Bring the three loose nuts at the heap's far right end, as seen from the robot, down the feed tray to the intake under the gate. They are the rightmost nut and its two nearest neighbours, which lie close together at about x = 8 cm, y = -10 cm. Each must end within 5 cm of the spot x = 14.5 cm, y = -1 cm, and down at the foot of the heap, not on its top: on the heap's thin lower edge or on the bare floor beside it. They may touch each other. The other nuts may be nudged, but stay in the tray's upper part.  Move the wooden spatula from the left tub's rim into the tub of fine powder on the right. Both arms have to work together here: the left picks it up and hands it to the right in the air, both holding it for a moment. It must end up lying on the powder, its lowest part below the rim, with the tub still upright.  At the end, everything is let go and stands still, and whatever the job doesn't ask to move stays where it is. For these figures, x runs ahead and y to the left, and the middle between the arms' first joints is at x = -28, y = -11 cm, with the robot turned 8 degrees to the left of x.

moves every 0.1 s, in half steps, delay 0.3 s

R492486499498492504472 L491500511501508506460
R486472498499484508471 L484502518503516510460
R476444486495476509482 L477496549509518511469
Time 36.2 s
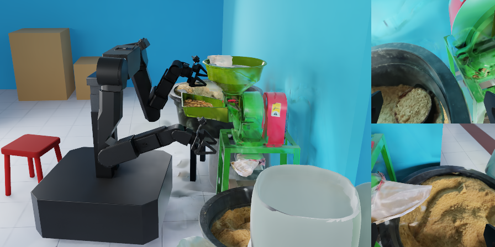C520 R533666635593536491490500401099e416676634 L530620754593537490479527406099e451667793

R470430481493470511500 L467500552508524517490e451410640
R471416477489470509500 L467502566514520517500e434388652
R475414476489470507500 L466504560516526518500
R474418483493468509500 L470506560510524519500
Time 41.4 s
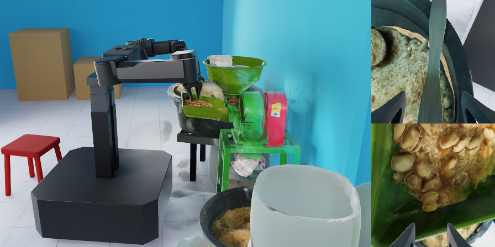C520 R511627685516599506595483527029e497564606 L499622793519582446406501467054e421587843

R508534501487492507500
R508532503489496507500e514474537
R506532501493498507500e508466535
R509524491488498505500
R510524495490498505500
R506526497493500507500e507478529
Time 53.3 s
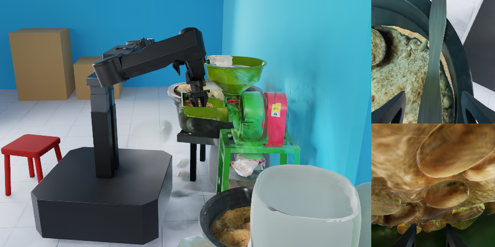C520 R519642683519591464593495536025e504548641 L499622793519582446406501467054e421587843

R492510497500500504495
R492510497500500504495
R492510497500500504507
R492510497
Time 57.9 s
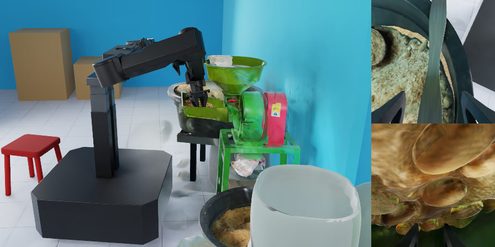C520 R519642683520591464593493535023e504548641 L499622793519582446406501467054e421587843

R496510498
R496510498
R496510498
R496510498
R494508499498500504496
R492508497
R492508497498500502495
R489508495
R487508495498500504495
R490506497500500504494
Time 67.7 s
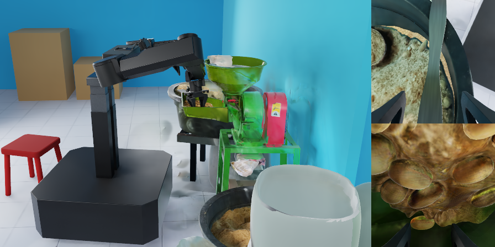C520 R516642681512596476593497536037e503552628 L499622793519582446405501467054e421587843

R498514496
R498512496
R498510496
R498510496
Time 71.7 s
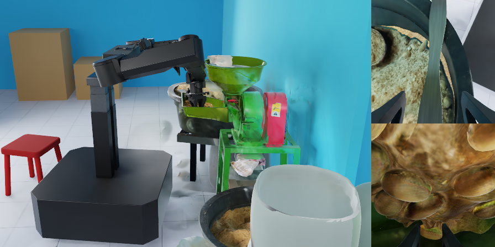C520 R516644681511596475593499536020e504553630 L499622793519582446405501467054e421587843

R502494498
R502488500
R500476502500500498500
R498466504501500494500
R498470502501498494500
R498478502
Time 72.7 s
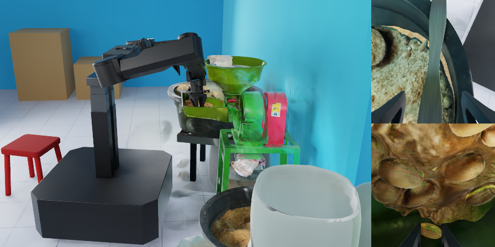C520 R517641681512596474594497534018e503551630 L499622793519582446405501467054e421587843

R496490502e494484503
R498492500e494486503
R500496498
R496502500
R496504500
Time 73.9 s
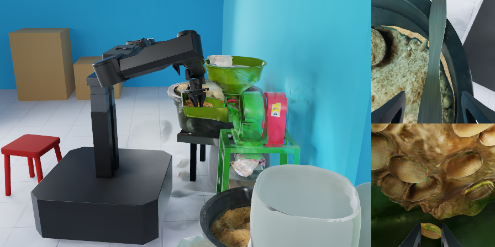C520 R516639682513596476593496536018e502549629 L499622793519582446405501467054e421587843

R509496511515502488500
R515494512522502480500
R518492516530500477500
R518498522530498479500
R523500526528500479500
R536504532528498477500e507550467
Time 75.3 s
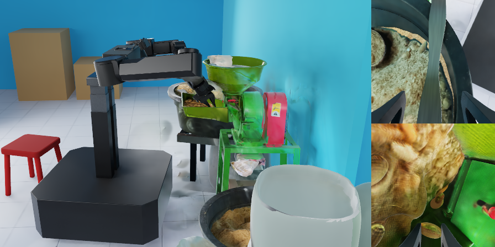C520 R536641695553583517579444524018e504564618 L498623793518582446406499467054e421586843

R512510503 L504498498
R506504501500500496514 L502498500
R506504501500500498508
R502506502
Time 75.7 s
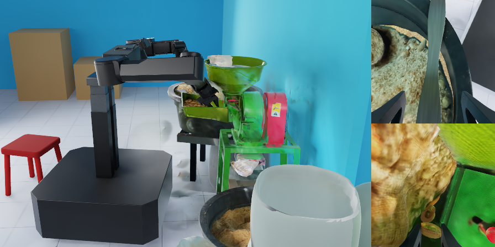C520 R539644697554582518579443523018e505567620 L499623792518582446405500467054e421585843

R502504502
hold
hold
R498494500500500498500
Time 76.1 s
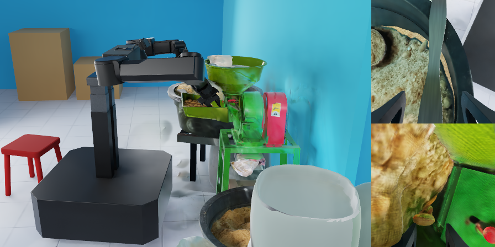C520 R540644697555581518578442523026e505567620 L499622793519582446405501467054e421585843

R496484496
R485472490e490492479 L501514492498502502489
R478460480498500500500e483482472 L504528485494504503489
R461454474495502509500 L503546475492506505494
R456450468489502513500 L505558473491506507500
R451444475490498517504 L505556473490506505500
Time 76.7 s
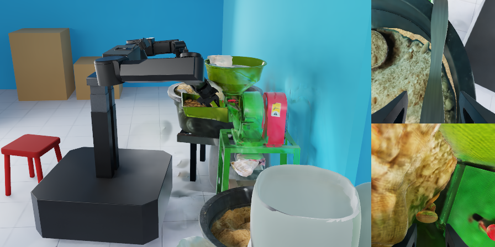C520 R537643696553583517579444524026e504565619 L500623791520581445405502469043e423585843

R449448473490498521500 L508552479492506505500
R455452471490498521500 L504542485494504505500
R463456476492498519500 L503536494
R474460481496500515500e480472484 L502526496498500502500
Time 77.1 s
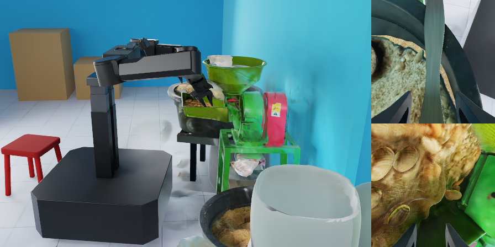C520 R526637691538592509588461528028e501559617 L501634785515578439404498473043e428584843

R491472487e486484485 L500516500
R495476487500502504500 L502512502
R489474487497500506500 L504512502
R493472487496502504500 L502514502
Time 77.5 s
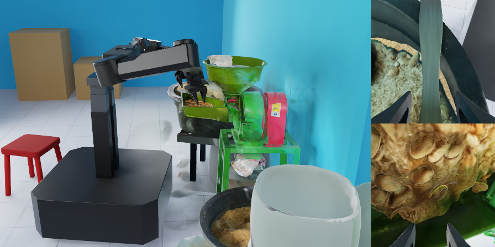C520 R518633688523597505592476531029e498553615 L501639784513577438403496476043e432583844

R495474488498502502500 L500512504
R497478488500500502500 L502510504
R497478488500500502500 L502510504
R499476486498502504500e483472496 L502510504
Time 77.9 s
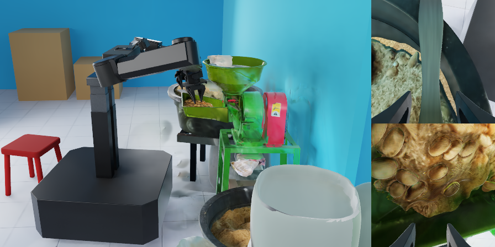C520 R514631687517598503593483532029e497552615 L501641784513577438403496476043e432582844

R499476488e484468500 L502510502
R507480489 L502508502
R503490494 L500504502
R503492494 L500502504
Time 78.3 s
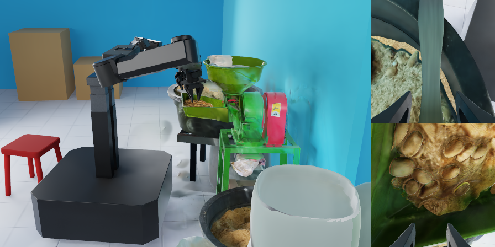C520 R512628686513599502594487533029e496550615 L502642784513577438403496475043e433582844

R503492494
R503492494
R502492496
R504492496
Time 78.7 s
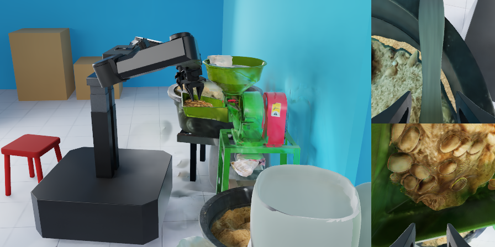C520 R513628686514599502594487533029e496548615 L502642784513577438403496475043e433582844

R504492496
R502496496
hold
hold
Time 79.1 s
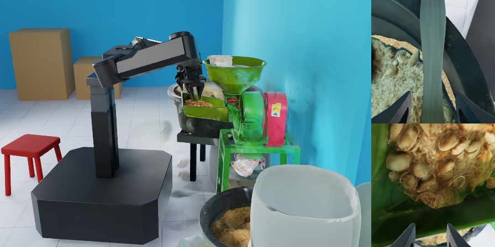C520 R513627686515599502593486532029e495548615 L502643784513577438403496475043e433582844

hold
L500512498
L500524498
L498530498
L500524498
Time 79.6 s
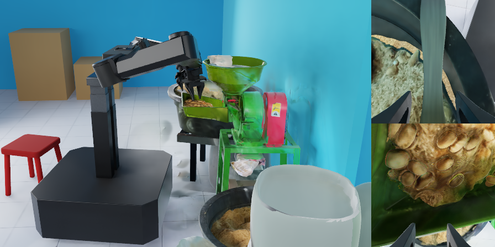C520 R513627685515599502594485532029e495547614 L502643784513577438403496475043e433582844

L500520498
L500518500
L500510500500502500460
L500504500500502500460
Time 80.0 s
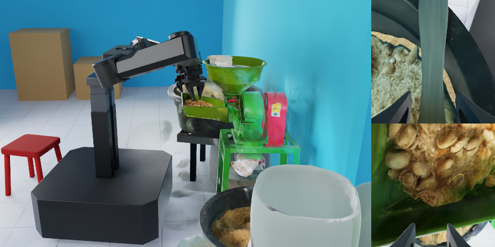C520 R513627685515599502594485532029e495547614 L502648784513577437403496475043e434582844

L502502500500502500469
L502502500502500500469
L500502500502500500469
L500488498
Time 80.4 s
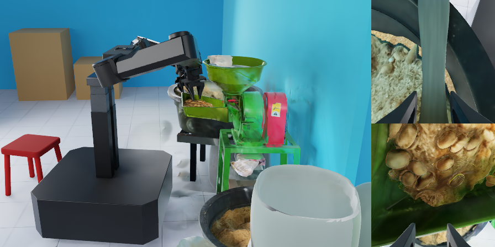C520 R513627685515599502594485532029e495547614 L502649784514576437403496475032e435582844

L500476498
L500454498
L504434496
L504420498497500494490
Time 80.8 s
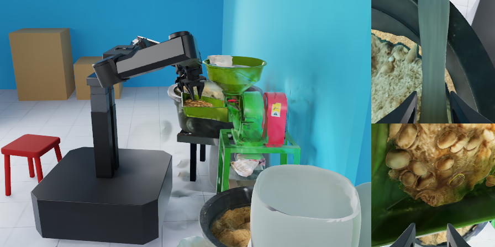C520 R513627685515599502594485532029e495547614 L501649784512578438403495475032e434582844

L499416494
L499446494499502494490
L495480492
L489500493
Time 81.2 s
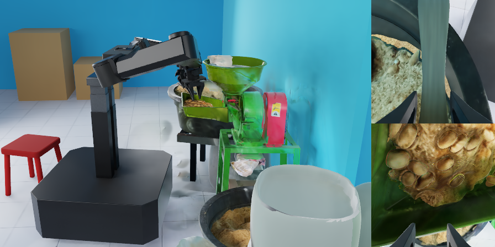C520 R513627685515599502594485532029e495547614 L503635785513577438404494473032e432583844

L489502493
L489502493
L489500493
L491500495
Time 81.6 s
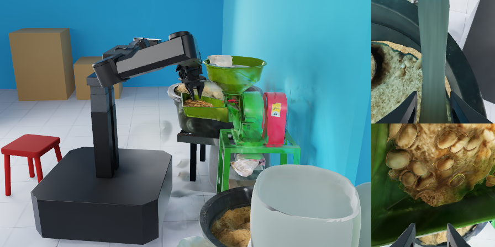C520 R513627685515599502594485532029e495547614 L503632785514577438404496474032e431583844

L496498496
hold
hold
hold
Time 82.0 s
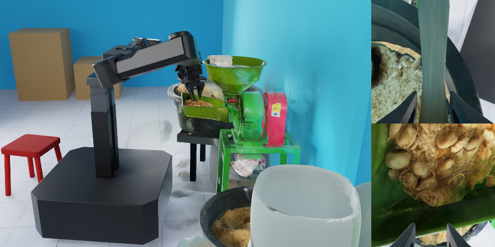C520 R513627685515599502594485532029e495547614 L502632784513577437403496475032e430583844

hold
R495490487504504504537 L499490476
R487480471511508507537 L501482450500498500490
R486472459513510507524 L494472426500502498490
R483470458513510507506 L491472418
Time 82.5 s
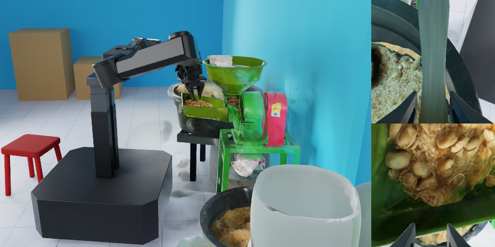C520 R512626685513599503594487531041e493547612 L502632783514577438404496473032e431583844

R482470466515508504500 L493470418500506498490
R482470464515508504500 L493470420502504496490
R480470460515508506500 L493470420
R482470462513508505500 L491468418500506498490
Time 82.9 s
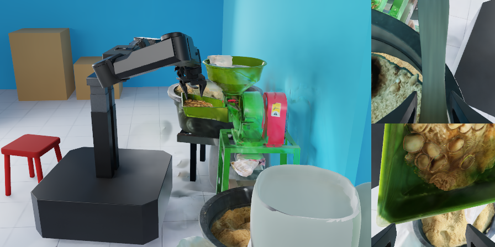C520 R509621676509599511597489523064e486547601 L502628770517577438405497470032e434581843

R484470462513508505500 L493466418502506496490
R482470464515508506500 L493466420501504494490
R484470463515510504500 L491468420500506496490
R484468460515510504500 L489470421502508496490
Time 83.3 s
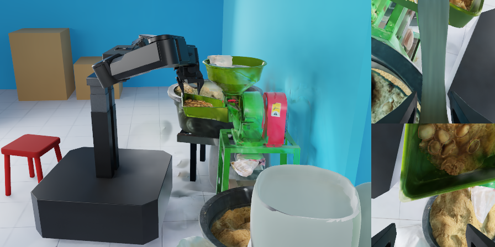C520 R505616668504598519598493516064e476548591 L502623757519578440406497467032e443576842

R482468460515508506500e443522452 L493472420502508496490
R486470461513510505500e447522457 L490474425502508496490
R486470461515512504500 L488482427502510498490
R483470458515510506500 L488482423502514498490e585432447
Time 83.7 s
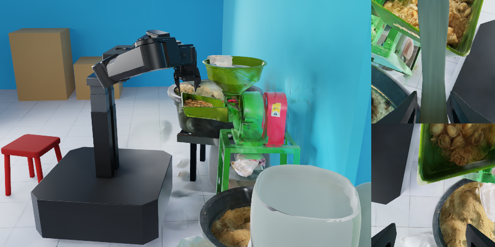C520 R501610661500596529600497509064e465550581 L502618742520577439406499467032e456569839

R490470459513510505500 L491488433502514498490e577436446
R500486478506508501500 L489496437506514497490
R507496493 L489502435502514502490
R506500499 L487504439504516502490
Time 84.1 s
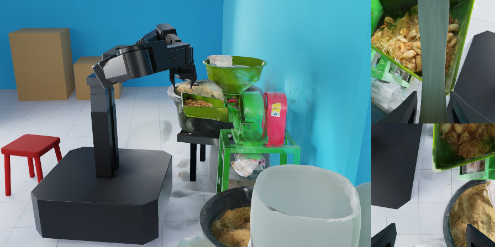C520 R496604653498592538600501503064e455553575 L501614727518576438404502474032e471560830

R506500501 L489504439504514502490
R506498499 L495498430500514500490
R506498499 L495500436502514500490
R506498499 L501500438502512502490
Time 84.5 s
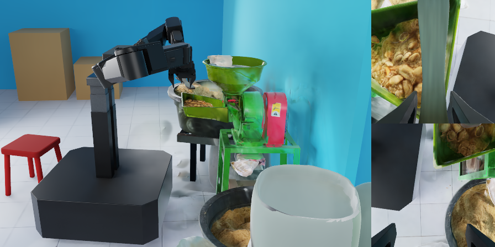C520 R496603652498592539600501502064e452554573 L500614717513577437402501480032e484551819

Re501486506 L512496438500508500490
Re501486506 L513498436500508498490
L510498461
L513498470500502500490
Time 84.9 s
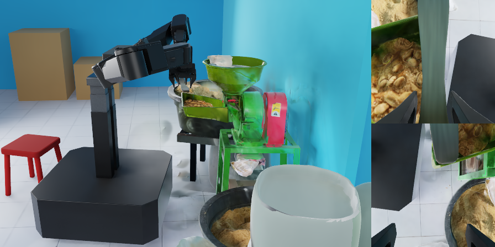C520 R497603652499591540600501501064e452554573 L497614704506577436400501491032e494548808

L513496468500502500490
L512498463e519482456
L511498469500502500490e516482460
L514498476502502498490
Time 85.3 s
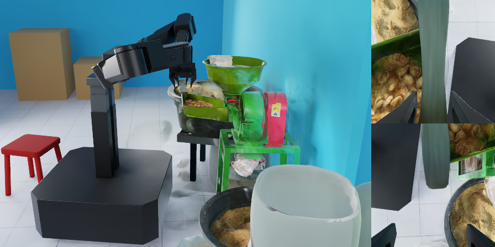C520 R497603652499592539600500501064e452553574 L496614698504577436400501495032e499546800

L518496480
L514498478500500498490
L512498481
L514498480502500500490
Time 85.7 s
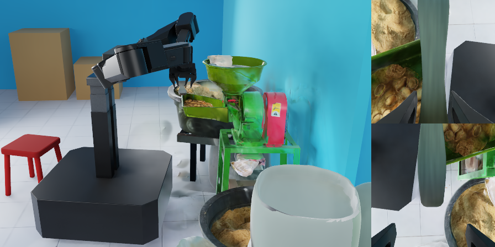C520 R497603652499592539600501501064e452552574 L495615694502577436400500498032e502544794

L512496483
L517496486
L513496493
L513496493
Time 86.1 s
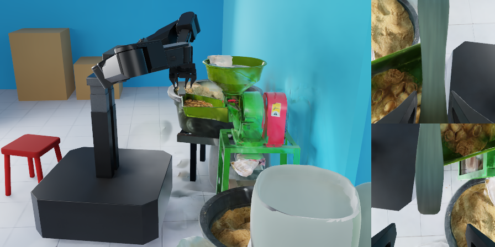C520 R497603652499592539600501501064e452552574 L495615691501577436400500499032e503544792

L513496493
L513496493
L510498495
L506498497
hold
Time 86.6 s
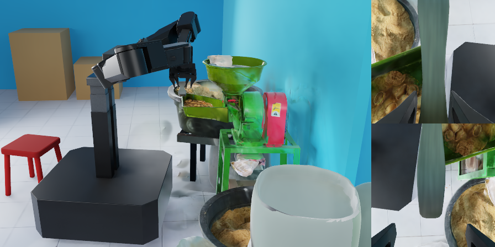C520 R497603652499592539600501501064e452552574 L496614691501577436400500499032e504543791

hold
hold
hold
R503520510
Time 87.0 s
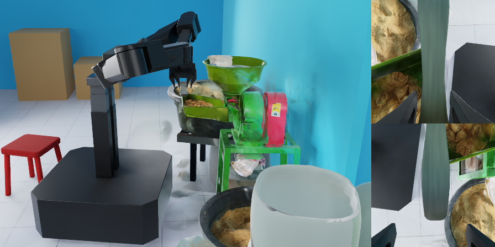C520 R497603652499592539600501501064e452553574 L497614690501577436400500498032e504543790

R506536515500498500500
R498538516498496504500
R494536515499498506500
R491532513
R489532511
R489528511500496504500
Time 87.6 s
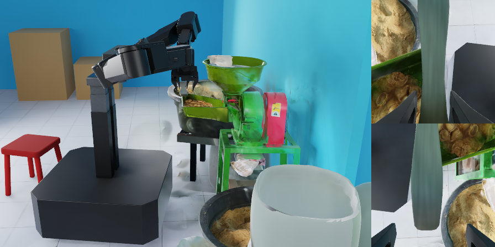C520 R500607654501592539600498501064e455553575 L497614690501577436400500498032e504543790

R491520509
R491520507
R491520507
R489522509
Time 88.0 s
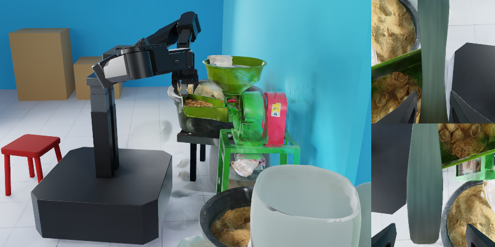C520 R500611656501592539600499502064e457554575 L497614690501577436400500498032e504543790

R489522511
R489518507
R488512505
R490510503
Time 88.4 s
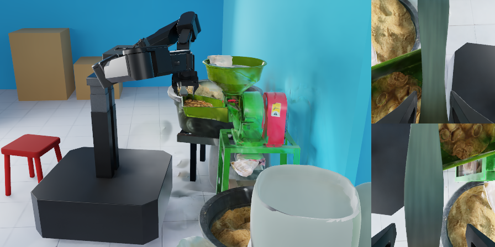C520 R500613657501592539600498502064e458555576 L497614690501577436400500498032e504543790

R490508503500500504460
R490508503500498504460
R490508503500498504460
R496506500500500504469 L496502500
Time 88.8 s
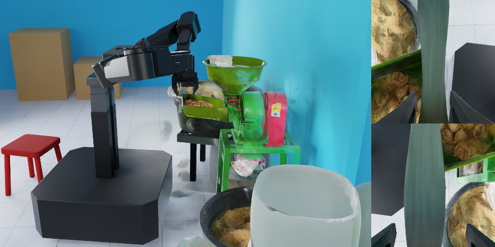C520 R500614657501592539600498502052e459555576 L497614690501577436400500498032e504543790

R496506500500500502470 L496500500
R496504500500500502470
R498504500500500502470
hold
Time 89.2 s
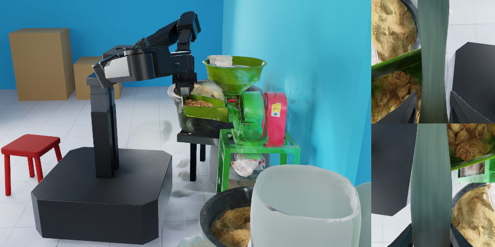C520 R499614657500592539600499502031e459555576 L498615690502577437400500498032e504543790

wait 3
L498498498498502500534
L498498500498500500534
L500500500500500500530
R502494500 L500506504502500500510
R502494500 L500504504
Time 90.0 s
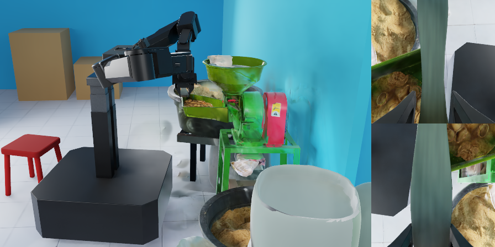C520 R499616657498592539600501502031e459556576 L497614690501576435400500499055e504543790

R502494500 L500504504
R502496500 L500504502
R502496500 L500492514
R502496500 L499480524
R499494476500510498490 L505464544500494500500
R499492450500518498490 L504458556498492500500
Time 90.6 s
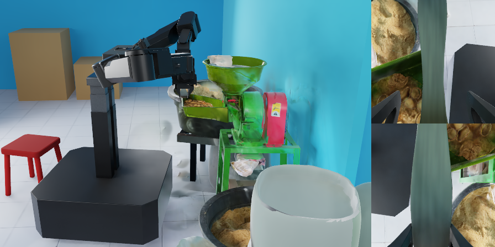C520 R498616657498592539600501502031e459556575 L497614690500577436400500500064e502543792

R496492428502528500490 L505466566496492498500
R495494420502532500490 L505480570498488498500
R496494428502528500490 L505492564500488500500
R497496436502526500490 L501500566500488500500
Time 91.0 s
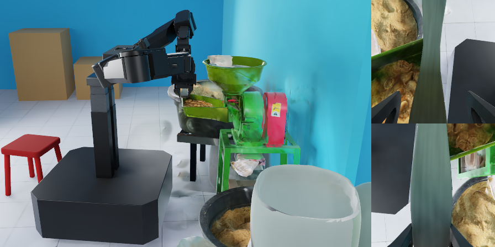C520 R498614650502592538600501493031e452558572 L498608700503577436400500496064e494543803

R499502438502526500490 L504506574500486500500
R501502436502526500490 L505506580498484502500
R503500455502520500490 L503504550498490502500
R508506463502520500490 L505504548500490500500
